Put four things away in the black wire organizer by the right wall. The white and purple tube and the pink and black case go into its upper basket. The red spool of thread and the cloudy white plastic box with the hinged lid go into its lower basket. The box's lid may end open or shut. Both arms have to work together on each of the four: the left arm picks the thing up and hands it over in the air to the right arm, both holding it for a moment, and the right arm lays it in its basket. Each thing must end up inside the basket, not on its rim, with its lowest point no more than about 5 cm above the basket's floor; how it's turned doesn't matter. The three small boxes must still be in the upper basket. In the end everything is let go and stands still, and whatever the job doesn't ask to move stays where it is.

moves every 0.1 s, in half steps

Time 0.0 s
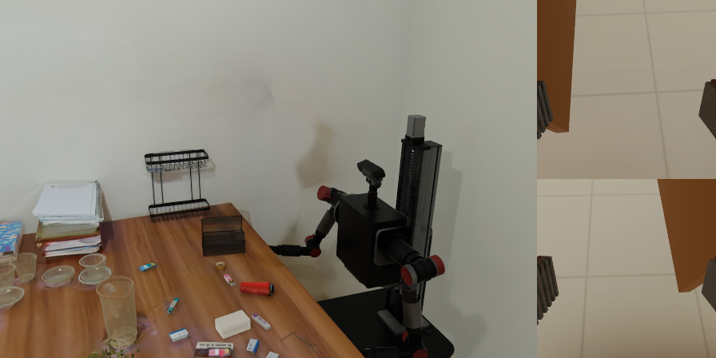C520 R442843764432570478469500595070e559801807 L517850580429566476469501595070e640803615 E500519

R521500505502500494500 L520500505502500494500
R541498510503500491500 L545506505504500487500
R574498519506500483500 L576510513508500475500
R604498525508500477500 L604512518509498467500
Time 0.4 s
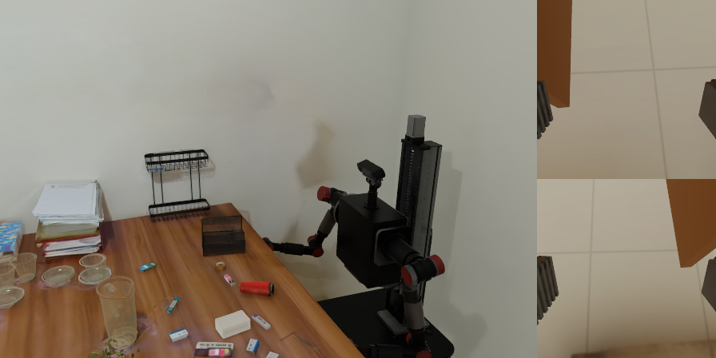C520 R455843766440578480468500595070e563802809 L527849583437575480469500595070e643803613 E500519

R619502530510500472500 L618508525510498463500
R627502530510500470500 L628508527512500460500
R627500530510500472500 L630506527513500460500
R629500531510498472500 L628504527513498460500
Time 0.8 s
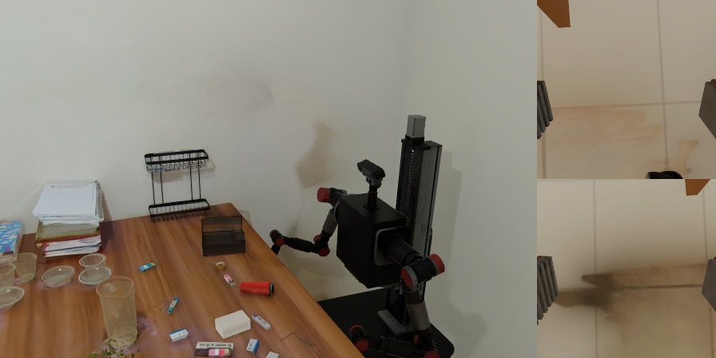C520 R483844773459590486468500595070e571802812 L553850590460591488469499595070e648802611 E500519

R628490528511498468500 L620474520512498460500
R626482526512500466500 L610444512512500460500
R609456509511500468500 L580424502510500465500
R587430493511500468500 L549412493506500475500
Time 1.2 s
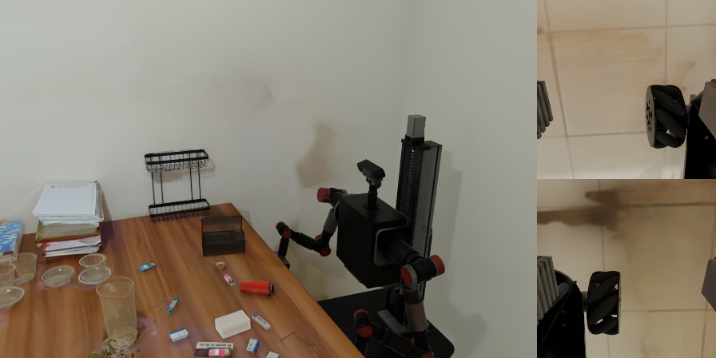C520 R509837778485599495468500595070e571802812 L573837593486599497469499595070e642801606 E500519

R554438491510500478500 L532430492504500482500
R527452490504500487500 L520452492502498488500
R511474493502500494500 L513478494
R501492498 L506496494
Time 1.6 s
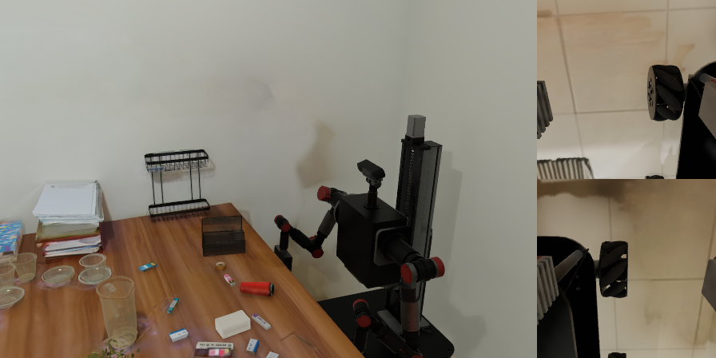C520 R514829776494600498467500595070e562802806 L575828592492600498469500595070e632800602 E500520

L506502494
L508502496
L508502496
L506504496
L505502497
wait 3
E470660
E470660
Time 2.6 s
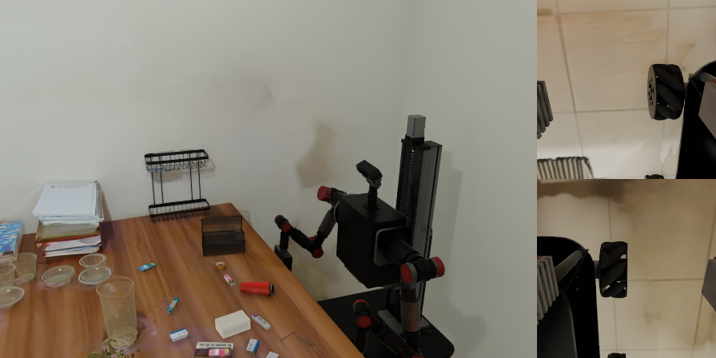C520 R514829776493600498468500595070e562802806 L576828592493600498469500595070e632800602 E496531

E489614
E499544
E500508
hold
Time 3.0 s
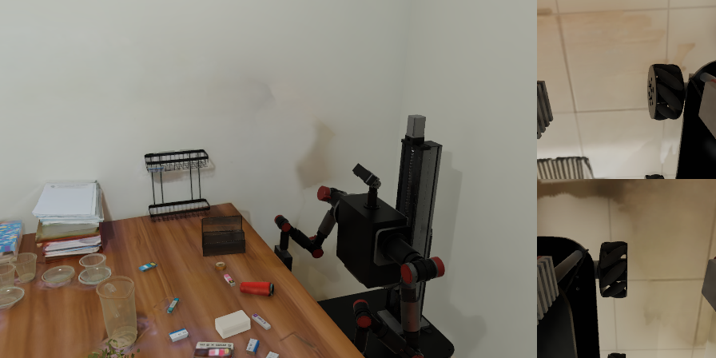C520 R514829776493600498468500595070e562801806 L576828592493600498469500595070e632799602 E494551

hold
R500486500e500486500 L500486500e502486500
R500472500e500472500 L500472500e502472500
R500466500e500464500 L498464500e502466500
R500464500e498466500 L498464500e502466500
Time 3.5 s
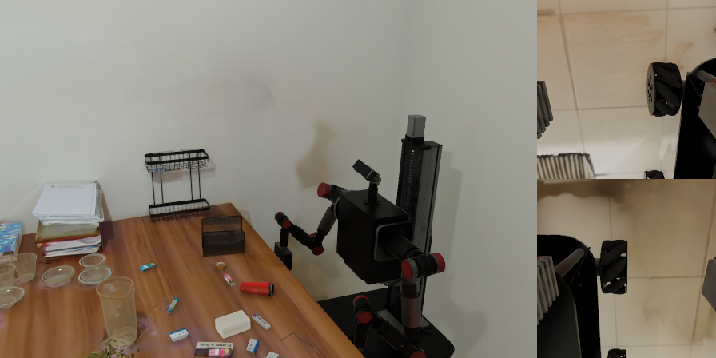C520 R515824776494600498468500595070e562796806 L576823592493600498469500595070e632795602 E494551

R500464500e498466500 L500464500e502466500
R500466500e498466500 L500466500e504466501
R500466500e500464500 L500466500e504466501
R500464500e498464498 L500464500e502466500
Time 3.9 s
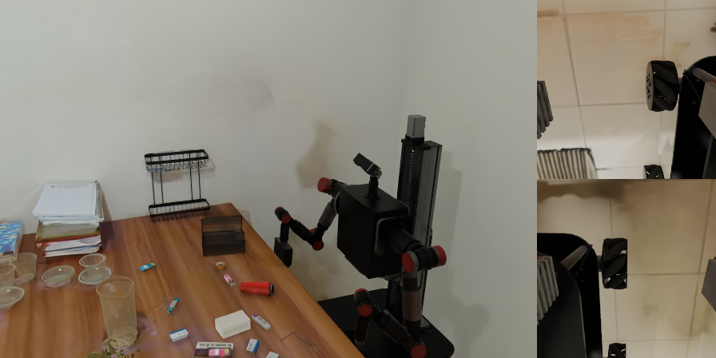C520 R515817776494600498468500595070e562790806 L576817592493600498469500595070e632789602 E494551

R500464500e498464498 L500464500e502466500
R500464500e498464500 L500464500e502466500
R500464500e498464500 L500464500e502466500
R500466500e500464500 L500466500e502466500
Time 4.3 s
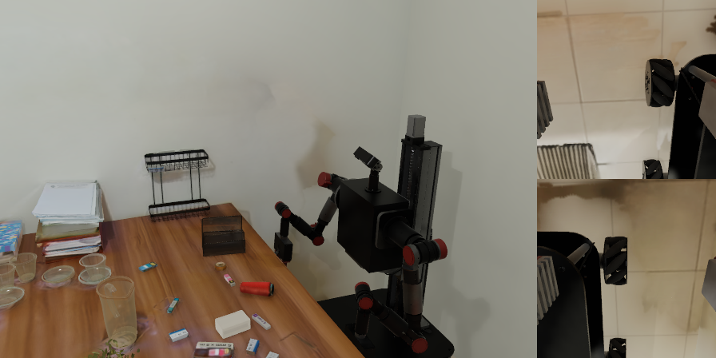C520 R515810776494600498468500595070e562782806 L576809592493600498469500595070e632781602 E494551

R500466500e500464500 L500466500e502466500
R500464500e498464500 L500464500e502466500
R500464500e498464500 L500464500e502466500
R500464500e500466500 L500466500e502466500
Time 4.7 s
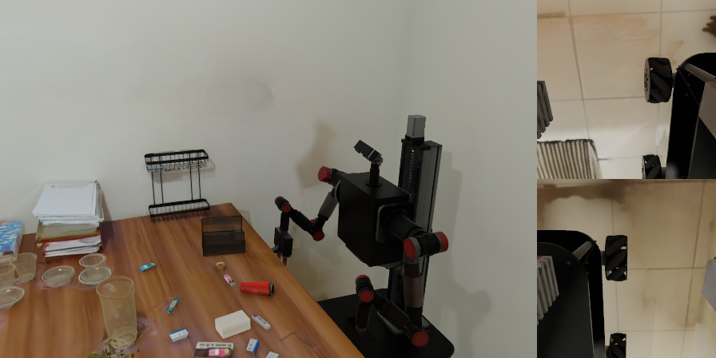C520 R515803776494600498468500595070e562775806 L576802592493600498469500595070e632774602 E494551

R500466500e500466500 L500466502e502466500
R500466500e500466500 L500464500e502466500
R500464500e500464500 L500464500e502466500
R500464500e500464500 L498464500e502466500
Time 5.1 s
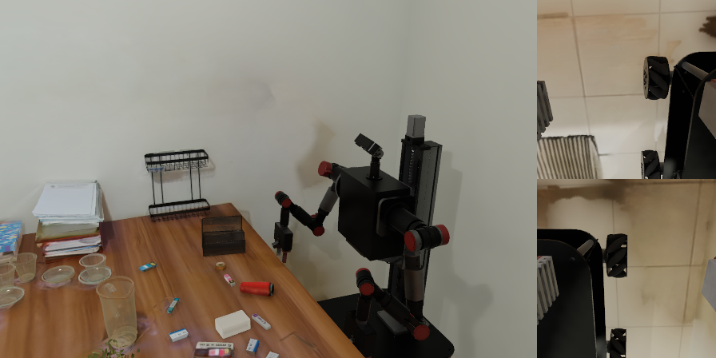C520 R515796776494600498468500595070e562768806 L576795592493600498468500595070e632767602 E494551

R500466500e500466500 L500464500e502466500
R500466500e500466500 L500464500e502466500
R500464500e498466500 L500466500e502466500
R500464500e498464500 L500466500e502466502
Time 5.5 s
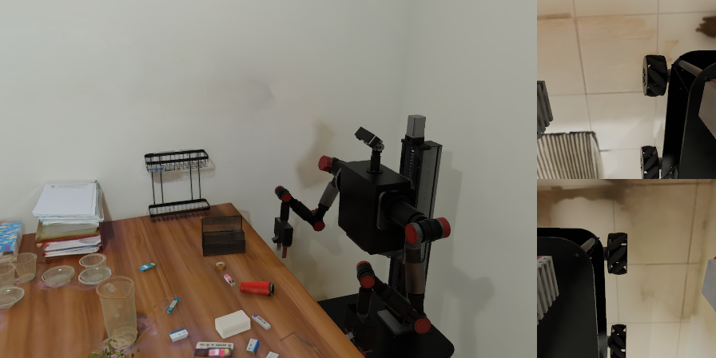C520 R515789776494600498468500595070e562761806 L576788592493600498468500595070e632760602 E494551

R500464500e500464500 L500464500e502466502
R500464500e500464498 L500464502e502466500
R500466500e500466500 L500466500e502466500
R500466500e500466500 L500466500e502466500
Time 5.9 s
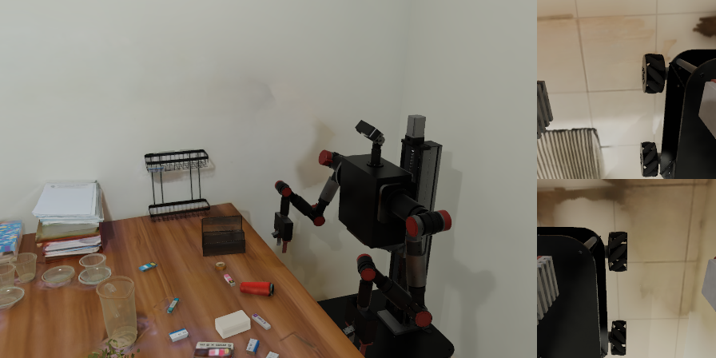C520 R515782776494600498468500595070e562754806 L576781592493600498469500595070e632753602 E494551

R500464500e498466500 L498464500e502466500
R500464500e498464500 L500464500e502466500
R500466500e500464500 L500464500e502466500
R500466500e500466500 L500464500e502466500
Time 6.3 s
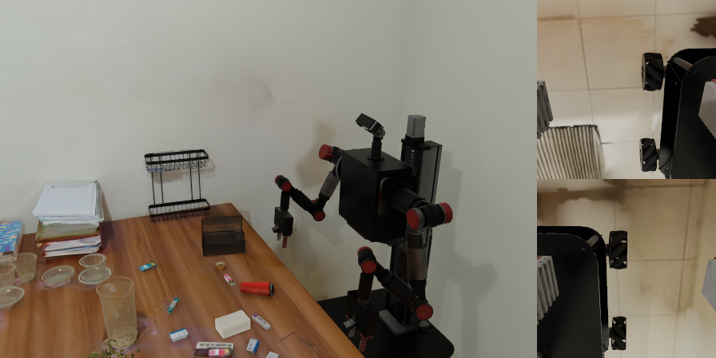C520 R515775776494600498468500595070e562747806 L576774592493600498469500595070e632746602 E494551

R500464500e498466500 L500466500e502466500
R500464500e498464500 L500466500e502466500
R500466500e500464500 L500464500e502466500
R500464500e500464498 L500464500e502464500
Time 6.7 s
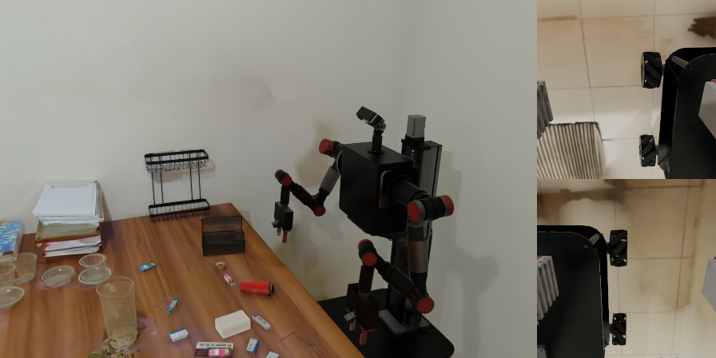C520 R515768776494600498468500595070e562740806 L576767592493600498469500595070e632739602 E494551

R500464500e500464498 L500464502e502466500
R500464500e500466500 L500464500e502466500
R500466500e498466500 L500466500e502466500
R500466500e500466500 L498466500e502466500
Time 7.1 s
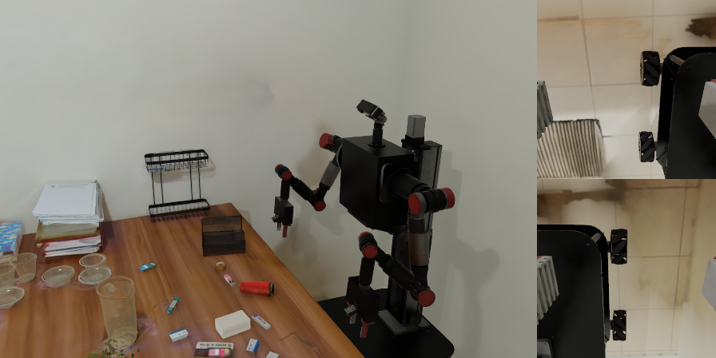C520 R515761776494600498468500595070e562733806 L576760592493600498468500595070e632732602 E494551

R500464500e500464500 L498464500e502466500
R500464500e498464500 L500464500e502466500
R500466500e498466500 L500466500e502466500
R500466500e500466500 L500466500e502466502
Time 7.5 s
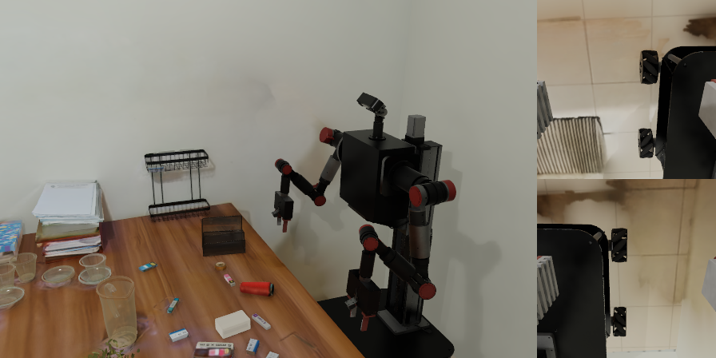C520 R515754776494600498468500595070e562726806 L576753592493600498468500595070e632725602 E494551

R500464500e500464500 L500464500e502466502
R500464500e500464500 L500464500e502466500
R500464500e500466500 L500464500e502466500
R500464500e500466500 L500464500e502466500
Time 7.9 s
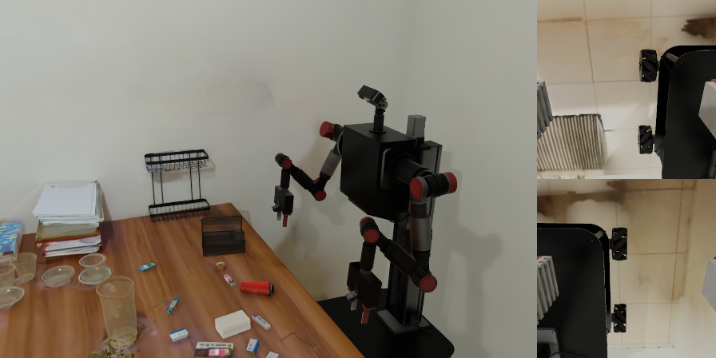C520 R515747776494600498468500595070e562719806 L576746592493600498469500595070e632718602 E494551

R500466500e500466500 L500464500e502466500
R500466500e500466500 L500466500e502466500
R500464500e500466500 L500466502e502466500
R500464500e498464500 L500464502e502466500
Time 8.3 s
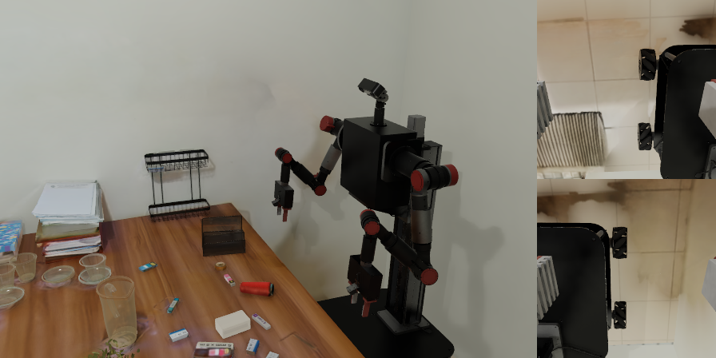C520 R515740776494600498468500595070e562712806 L576739592493600498468500595070e632711602 E494551

R500466500e500466500 L500464500e502466500
R500464500e500464500 L500464500e502466500
R500464500e500464500 L500464500e502466500
R500464500e500466500 L498466500e502466500
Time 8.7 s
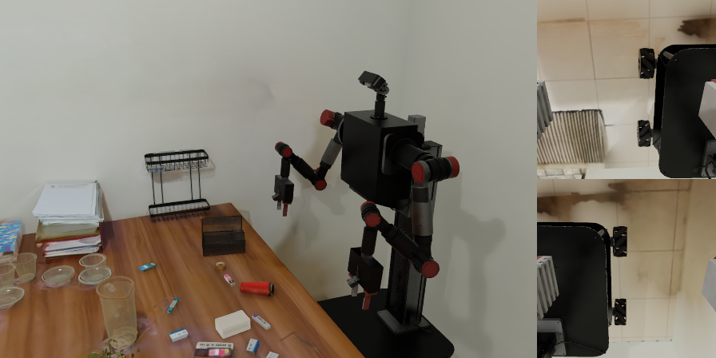C520 R515733776494600498468500595070e562706806 L576732592493600498468500595070e632704602 E494551

R500466500e500466500 L498466500e502466500
R500478500e500478500 L500476500e502478500
R500490500e500492500 L500490500e502492500
Re500498500 Le503498503
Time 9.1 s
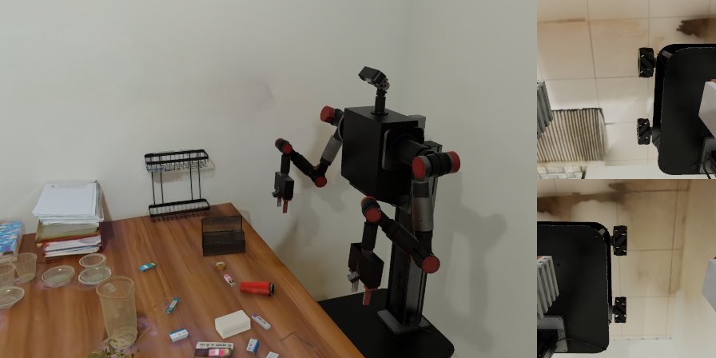C520 R515729776494600498468500595070e562701806 L576728592493600498468500595070e632700602 E494551

Re502498500 Le503498503
Re502498500 Le504498501
Re502498500 Le504498501
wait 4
R500486500e500486500 L500486500e504486501
R500472500e500472500 L500472500e504472501
R500464500e500466500 L500464500e502466500
R500464500e500466500 L500464500e502466500
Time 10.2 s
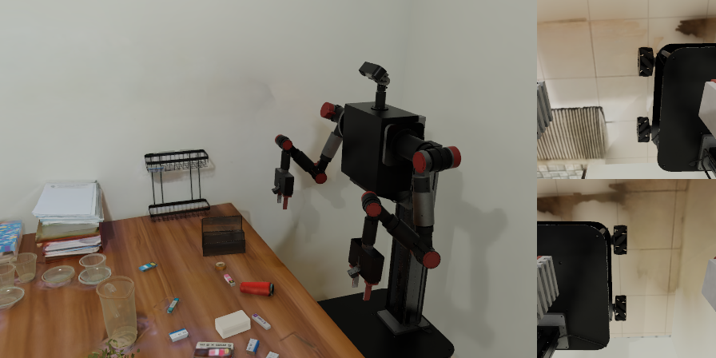C520 R515724776494600498468500595070e562696806 L576723592493600498468500595070e632695602 E494551

R500466500e500466500 L500466500e504466501
R500466500e500466500 L500466500e504466501
R502466500e500466500 L500464500e504466501
R500464500e500466500 L500464500e502466500
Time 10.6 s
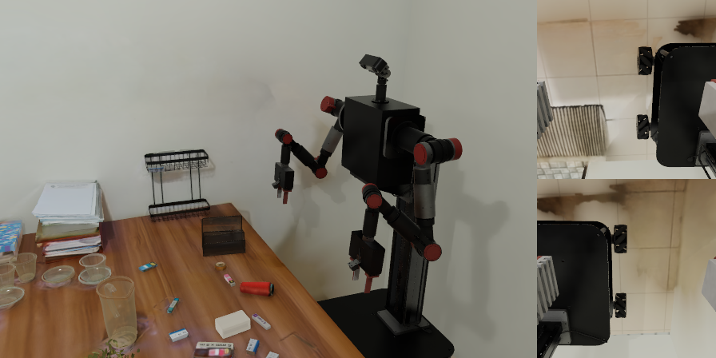C520 R515717776494600498468500595070e562690806 L576716592493600498468500595070e632688602 E494551

R500464500e498464498 L502466500e504466501
R500466500e500466500 L502466500e504466501
R500470500e500470500 L500468500e502470500
R500482500e500482500 L500482500e502484500
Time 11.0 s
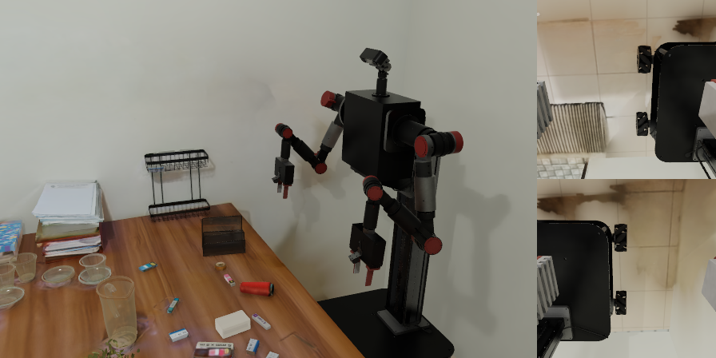C520 R515710776494600498468500595070e561684805 L576710592493600498468500595070e632682601 E494551

R500496500e506490501 Le507490504
Re502496500 Le503496503
Re498500500 Le502500500
Re498500500 Le502500500
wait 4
B504502500
B509504500
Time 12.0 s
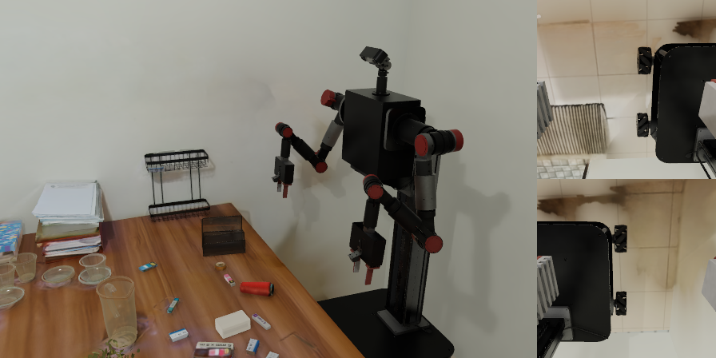C520 R514710776493600498468500595070e561683805 L576709591493600498469500595070e632681601 E494551

B514505499
B516507499
B517507498
B517507498
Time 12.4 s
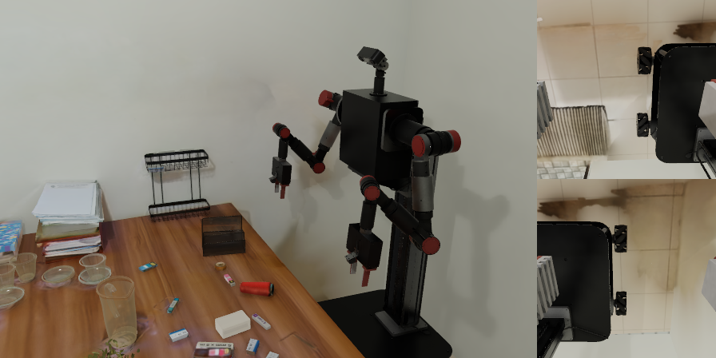C520 R511710773493600498468500595070e558683803 L572709589493600498469500595070e629681599 E494551

B517507498
B517507498
B517507499
B517507499
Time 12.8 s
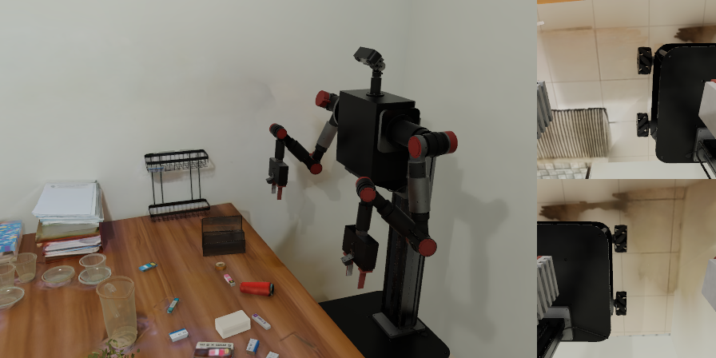C520 R507710770493600498468500595070e554683800 L569709586493600498469500595070e625681596 E494551

B517507498
B517507498
B517507498
B517507498
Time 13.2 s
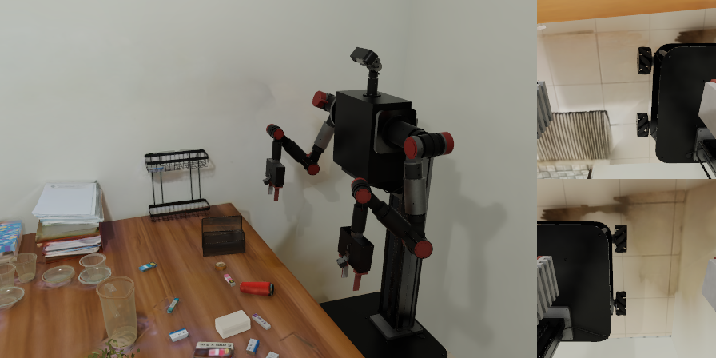C520 R504710767493600498468500595070e551683797 L564709583493600498469500595070e621681592 E494551

B517507498
B517507498
B517507498
B517507498
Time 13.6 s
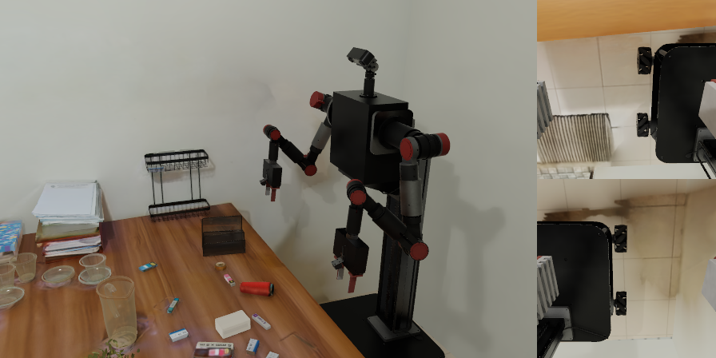C520 R500710764493600498469500595070e547683794 L560709580493600498469500595070e617681589 E494551

B517507498
B517507498
B517507498
B517507498
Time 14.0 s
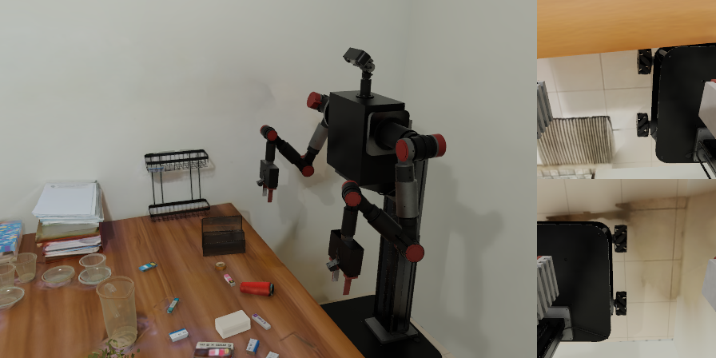C520 R497710762493600498469500595070e544683791 L556709577493600498470500595070e612681586 E494551

B517507498
B517507498
B517508498
B517508498
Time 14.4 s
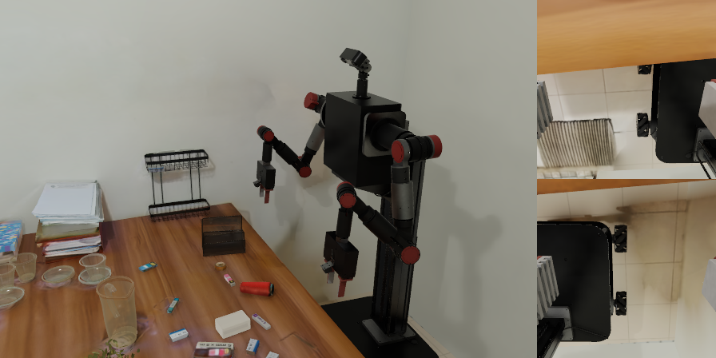C520 R493710759493600498469500595070e540683788 L552709574493600498470500595070e608681583 E494551

B517507498
B517507498
B517507498
B517507498
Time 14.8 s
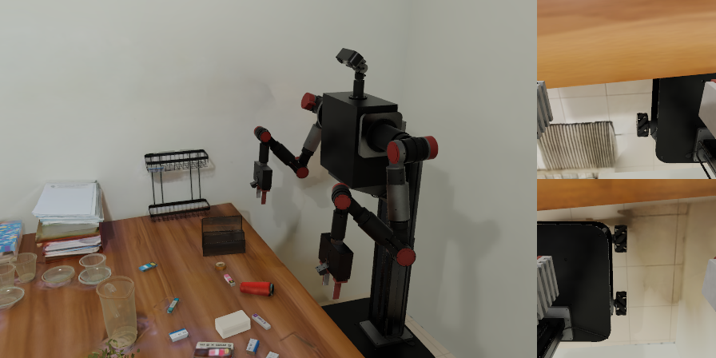C520 R489710757493600498470500595070e537683786 L547709571493600498470500595070e604681580 E494551

B517507498
B517507498
B517507498
B517507498
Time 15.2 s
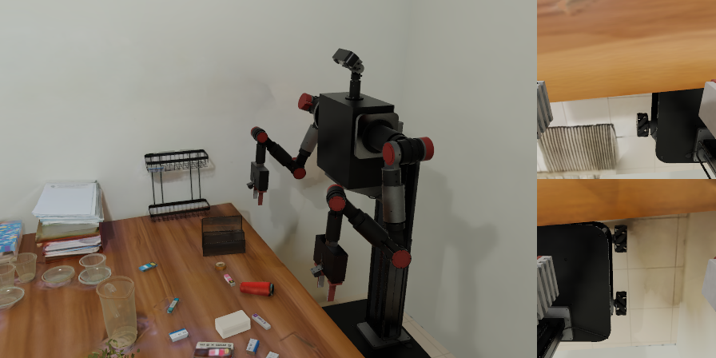C520 R486710754493600498470500595070e534683783 L543709569493600498471500596070e600681577 E494551

B517507498
B517507498
B517507498
B517507498
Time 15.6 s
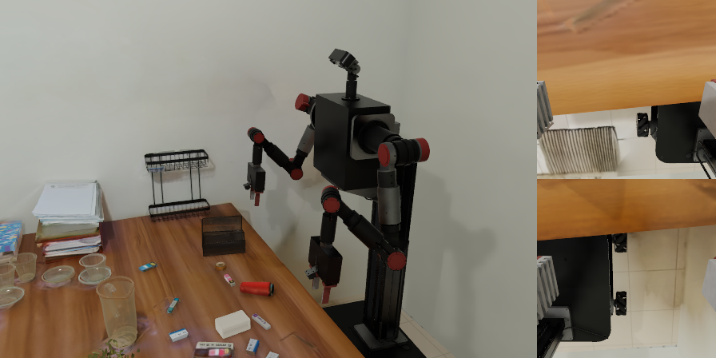C520 R482710751493600498470500596070e530683780 L539709566493600498471500596070e595681574 E494551

B517507498
B517507498
B517507498
B517507498
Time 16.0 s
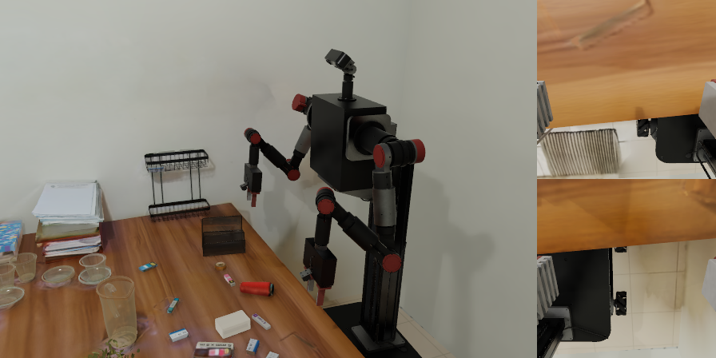C520 R479710749493600498471500596070e526683777 L534709563493600498471500596070e591681571 E494551

B517507498
B517508498
B517508498
B517507498
